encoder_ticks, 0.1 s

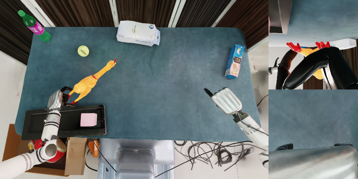R joints 27 -64 7 -67 -109 65 -3, 443 -371 167, 23 21 -95, 71 63 31, 94, tips -22 71 138, -29 153 142, -31 76 88, -43 82 70, -59 83 59. L joints -40 -71 -6 -94 28 57 -3, 467 331 98, 39 -77 -51, 90 44 2, 64, tips 28 84 127, 48 138 141, 41 79 87, 54 82 72, 65 80 56. Camera 300 -8 899, 25 2 -97, -1 -100 -2
2351,1323,2130,1286,806,2785,2018,94,-22,71,138,-29,153,142,-31,76,88,-43,82,70,-59,83,59,1591,1236,1981,975,2366,2697,2017,64,28,84,127,48,138,141,41,79,87,54,82,72,65,80,56

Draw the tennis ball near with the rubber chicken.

2351,1323,2130,1286,806,2785,2018,100,-22,71,137,-29,152,142,-31,76,88,-43,82,70,-59,83,59,1602,1241,1978,979,2345,2705,2013,19,28,84,127,48,139,141,41,79,87,54,82,72,65,80,56
